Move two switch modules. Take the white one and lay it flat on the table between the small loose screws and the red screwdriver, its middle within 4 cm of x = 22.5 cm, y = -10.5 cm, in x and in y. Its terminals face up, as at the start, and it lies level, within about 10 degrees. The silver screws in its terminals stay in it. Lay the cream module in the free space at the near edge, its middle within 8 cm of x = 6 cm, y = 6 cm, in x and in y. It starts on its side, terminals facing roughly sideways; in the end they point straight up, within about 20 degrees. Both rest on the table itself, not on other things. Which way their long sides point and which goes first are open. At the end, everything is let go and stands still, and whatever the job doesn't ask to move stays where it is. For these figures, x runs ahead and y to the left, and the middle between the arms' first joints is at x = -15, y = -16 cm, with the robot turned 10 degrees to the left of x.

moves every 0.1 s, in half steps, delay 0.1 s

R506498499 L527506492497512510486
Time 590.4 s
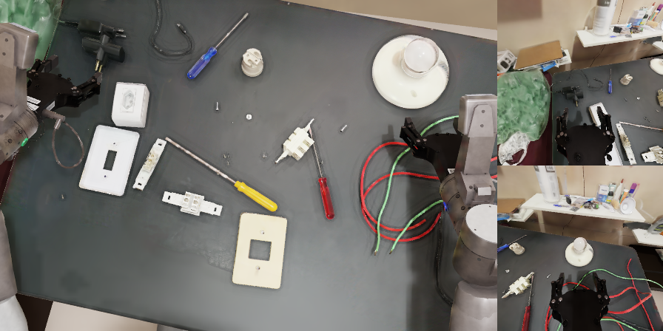C576 R570716321499560580600501501070e568705195 L428713343531558575593499462071e412702218

R510496499 L552512485495524521486
R522492497 L568514481493532525491
R530488496 L566514481493532525500
R538482497 L566512483496530527500
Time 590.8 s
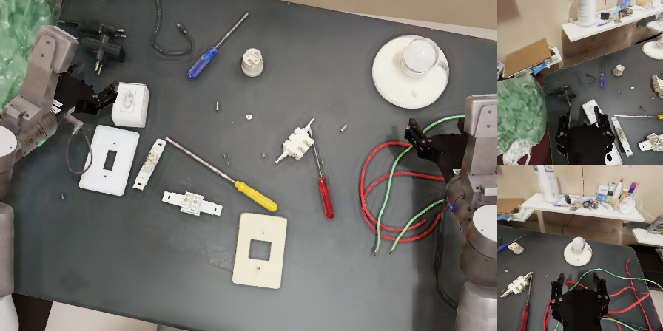C576 R574715321498561579600501501070e570705195 L439716340535567566583511445058e405699221

R538480497 L566512483496530527500
R538482497 L568512481493532525500
R536484497 L566512483493532525500
R528488498 L565512485496532527500
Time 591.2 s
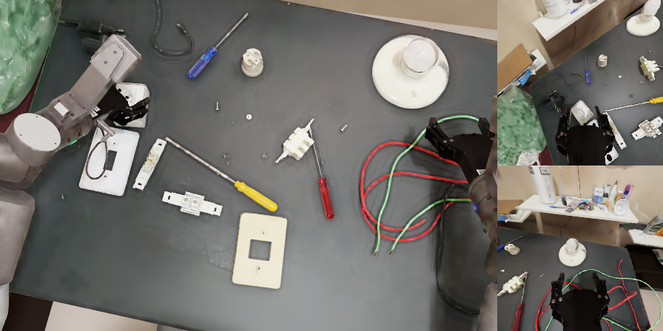C576 R580712320498560580600501501070e574704195 L453719336535576555566522428058e397693230

R520492499 L564512483496532527500
R510496499 L564512483493530525500
R504498499e516494498 L565510485493530525500
Re516494496 L563510487496530527500e509470578
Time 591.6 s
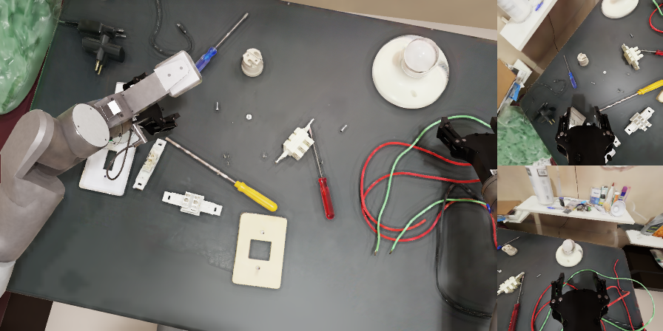C576 R583710320499560580600502501070e576703195 L466722332531584544545528415058e395687244

L563510487496532527500e517468580
L569510484495532525500
L565510487495530525500
L565510485495530525500
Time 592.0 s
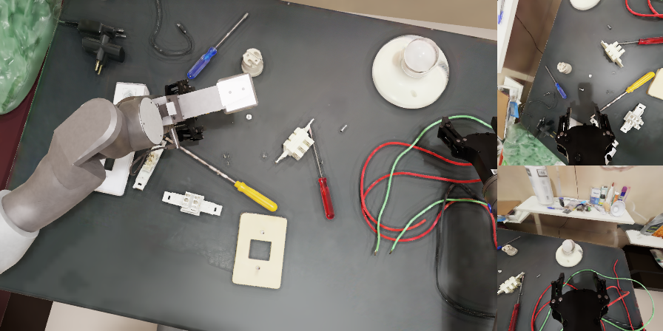C576 R583710320499560580600501501070e578703195 L478725328524591534520530407058e399680260

L563510487496530527500
L565510487496530527500e548436586
L563508487495530525500e556430583
Re514494496 L557506492498532527500
